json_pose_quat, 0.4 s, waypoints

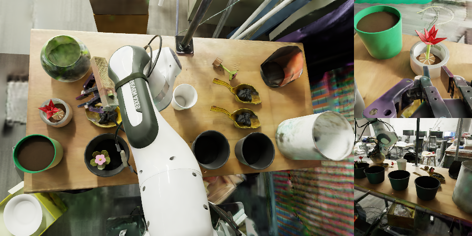R 612 370 117, -24 80 -55, 96 29 -1, 19. Camera 444 211 842, 16 -21 -97, -2 -98 21
{"arm": {"position": [0.612, 0.370, 0.117], "rotation": [0.381, -0.528, -0.705, -0.281], "gripper": 0.019}}

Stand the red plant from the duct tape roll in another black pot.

{"arm": {"position": [0.616, 0.372, 0.114], "rotation": [0.385, -0.523, -0.705, -0.286]}}
